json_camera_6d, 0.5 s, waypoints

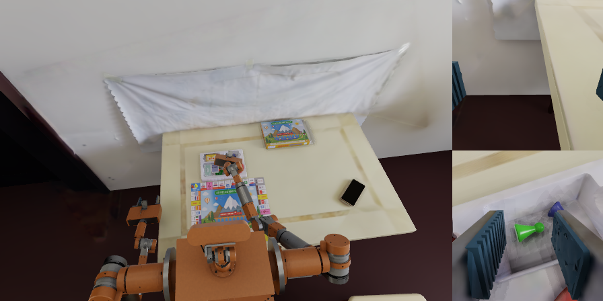R 20 35 1567, 6 -26 96, 98 20 -1, 31. L -424 270 1380, -7 -53 85, 99 -11 2, 88. Camera 1348, -3 -57 -82
{"right": {"position": [0.020, 0.035, 1.567], "rotation": [0.192, -0.944, -0.268, 0.980, 0.201, -0.006], "gripper": 0.031}, "left": {"position": [-0.424, 0.270, 1.380], "rotation": [-0.083, -0.842, -0.532, 0.994, -0.109, 0.018], "gripper": 0.088}}

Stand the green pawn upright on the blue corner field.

{"right": {"position": [0.023, 0.031, 1.595], "rotation": [0.199, -0.943, -0.268, 0.978, 0.206, 0.000], "gripper": 0.032}, "left": {"position": [-0.424, 0.268, 1.379], "rotation": [-0.083, -0.842, -0.532, 0.994, -0.108, 0.017], "gripper": 0.088}}
